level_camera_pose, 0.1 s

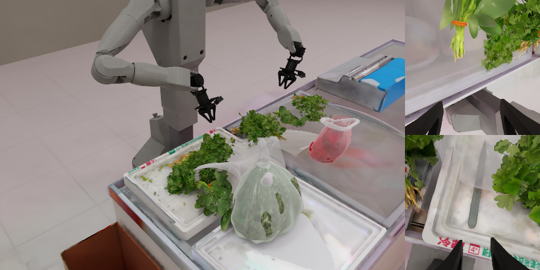R 47 952 1530, 40 87 -27, -55 -1 -84, 29. L 466 928 1858, -37 81 -45, -70 -56 -45, 57. Base. Camera 1082, 0 56 83, 100 0 0
R512738632540587473445499416029 L616732715463581455430444455057 B500500500

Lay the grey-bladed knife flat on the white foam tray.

R512738633540588473445499416030 L616732715463582455430444455057
